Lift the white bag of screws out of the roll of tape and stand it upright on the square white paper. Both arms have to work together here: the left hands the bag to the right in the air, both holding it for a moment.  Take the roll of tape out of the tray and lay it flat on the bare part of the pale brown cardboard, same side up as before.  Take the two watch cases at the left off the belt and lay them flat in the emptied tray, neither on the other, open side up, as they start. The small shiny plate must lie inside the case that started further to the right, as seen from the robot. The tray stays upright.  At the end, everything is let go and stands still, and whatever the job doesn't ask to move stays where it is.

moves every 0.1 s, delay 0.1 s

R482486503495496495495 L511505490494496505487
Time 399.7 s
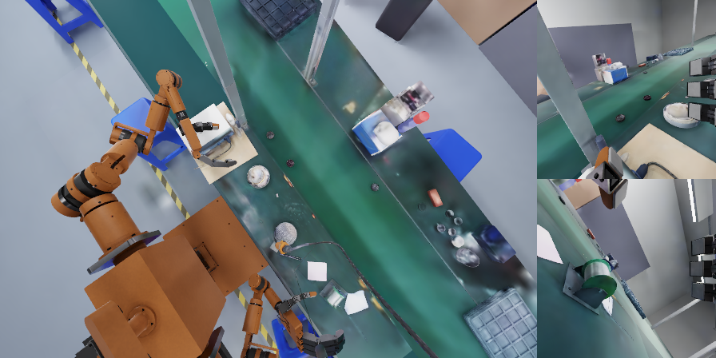C585 R548753137575535555441501581114e472751083 L439748323576534555565467431121e361736307

R464472506491492491495 L522510480489492511487
R455467510490489489496 L528510477487491512496e512502494
R456467511490489489494 L527511477486492513493e510501496
R456468515490490489496 L527511478487491513500
R457470518491490489494 L527511477487491513494
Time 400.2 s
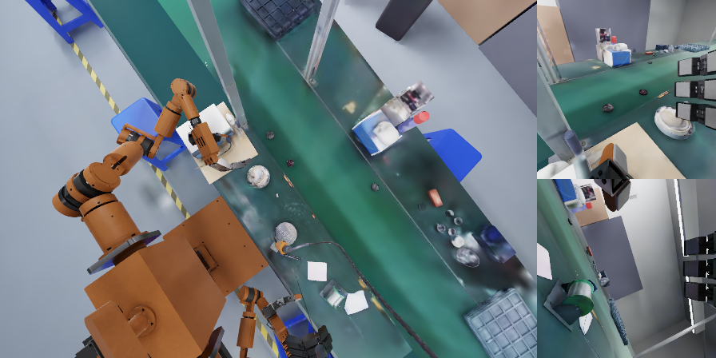C585 R527737142572531562431527567095e469748069 L451754312557562554581468451102e368738302

R458471521490490489500 L526511477487491512489
R458472522489490489495 L526510477487491512495
R458473525488490489490 L527511477487491513496
R459475527488491489495 L529512476487491513495
R463476532485494488493 L528512476487491513496
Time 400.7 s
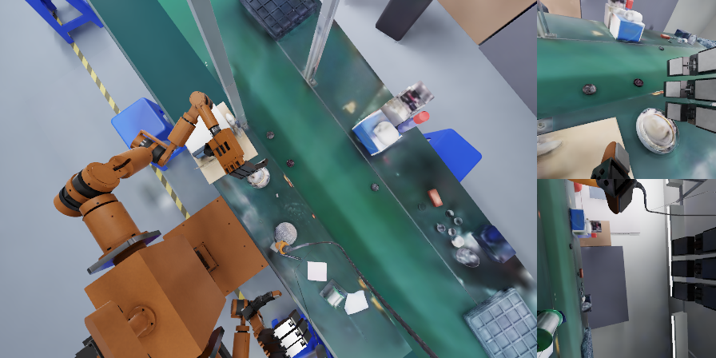C585 R504723154566530569428553545088e468744058 L466760300531585542594479474087e379740294

R465477536483497487492 L527512476486491513494
R481479542481501488500 L527511477487491512496
R496480547480506489500e523500496 L527512477487491512495
R501488529488504494500e517501500 L516507487493495507500
R500496509497500499500 L505502497
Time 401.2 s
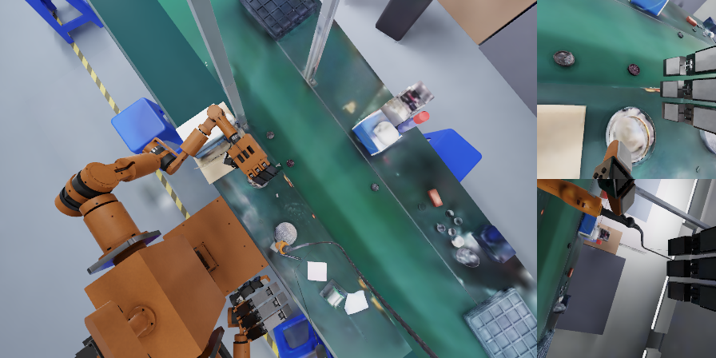C585 R495714174573536558442577526080e472742053 L478766288508597523599494492075e387741287

R502498500
R502498500
R502498500
R501498500
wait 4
L496513500500498501500
L493526500500495501500
L492530500499494500500
